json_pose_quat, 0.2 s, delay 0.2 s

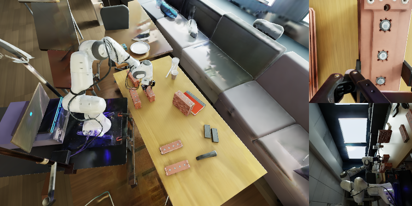R 407 369 85, 0 0 -100, 93 36 0, 61. Camera 379 -481 1173, 6 53 -84, 100 -10 1
{"arm": {"position": [0.407, 0.369, 0.085], "rotation": [0.000, 0.566, 0.824, -0.002], "gripper": 0.061}}

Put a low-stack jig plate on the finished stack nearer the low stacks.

{"arm": {"position": [0.419, 0.317, 0.122], "rotation": [0.000, 0.550, 0.835, 0.000], "gripper": 0.021}}
